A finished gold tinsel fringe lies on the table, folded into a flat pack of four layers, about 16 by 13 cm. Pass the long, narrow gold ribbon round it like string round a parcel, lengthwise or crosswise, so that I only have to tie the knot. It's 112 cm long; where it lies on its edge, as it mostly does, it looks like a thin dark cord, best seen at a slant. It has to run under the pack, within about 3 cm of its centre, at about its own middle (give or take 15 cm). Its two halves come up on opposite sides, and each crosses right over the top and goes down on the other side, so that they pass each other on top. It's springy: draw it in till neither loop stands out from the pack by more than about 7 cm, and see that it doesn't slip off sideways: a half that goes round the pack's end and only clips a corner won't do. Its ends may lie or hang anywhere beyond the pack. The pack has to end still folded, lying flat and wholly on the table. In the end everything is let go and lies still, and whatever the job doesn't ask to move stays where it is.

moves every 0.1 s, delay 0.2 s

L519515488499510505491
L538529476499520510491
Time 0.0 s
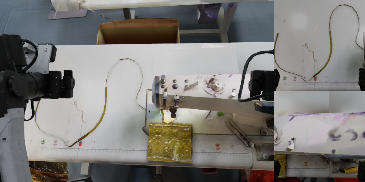C564 R572640318503589545600500493094 L434636325502586551600501494094

L553539466499529514486
L554533465503531516490
L550531469505530517486
L549534473505529517491
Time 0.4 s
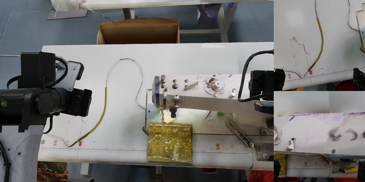C564 R572640318503589545600500493094 L448648316506590544596507471078

L546536475505527517486
L545536478505525516491
L544534480505524515488
L544534482505524514492
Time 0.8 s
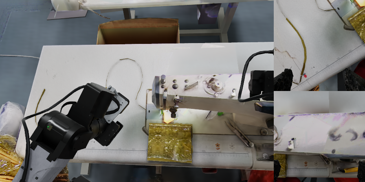C564 R572640318503589545600500493094 L467662303507591540573523435061

L545536485504525514489
L545538486503526514493
L545536488503527514490
L546536489502529514493
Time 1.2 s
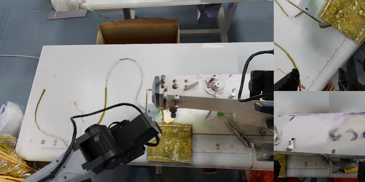C564 R572640318503589545600500493094 L483675295505592538543532416046

L546536489502531514490
L546537488502532514493
L540532489502523510500
L535526491502514505500
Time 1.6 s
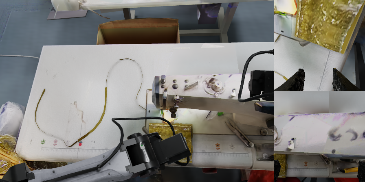C564 R572640318503589545600500493094 L497688289502593536510535407033

L523512497503506500500
L515501501503503498500
L509495503503501498500
L505495502
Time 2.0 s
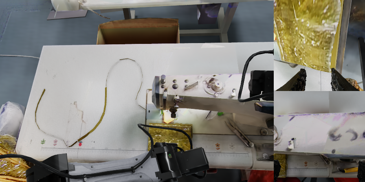C564 R572640318503589545600500493094 L506697286500594535493535407032

L504495502
L503495501
L503496501
L502497500
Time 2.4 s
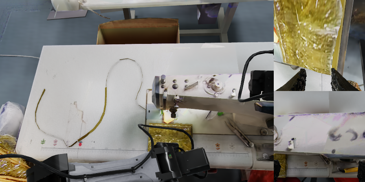C564 R572640318503589545600500493094 L507697286502593536494536407032

L500499500
hold
hold
hold
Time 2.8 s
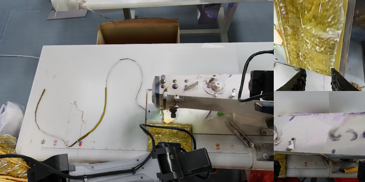C564 R572640318503589545600500493094 L509696286503593538493538408032

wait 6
L502515499
L506526499500498501500
L507531499
L506532499
L504528500500497497500
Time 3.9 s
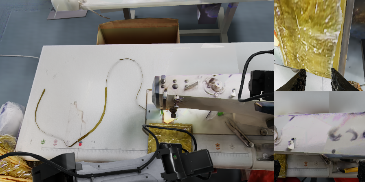C564 R572640318503589545600500493094 L509700286500593537492537407032

L504525501501497497500
L504521501501497497500
L502519500501497497500
L500517500500498497500
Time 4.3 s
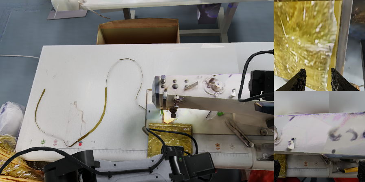C564 R572640318503589545600500493094 L511707286499593537492537407032

L499516500
L498516500
L498516500
L497515500
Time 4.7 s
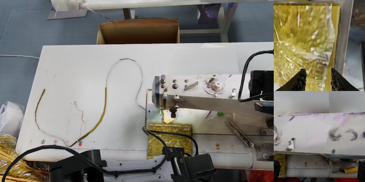C564 R572640318503589545600500493094 L512711286500593537493537407032

L497512500500498499492
L497509500500498499492
L497508500500498499483
L496508500500498499487
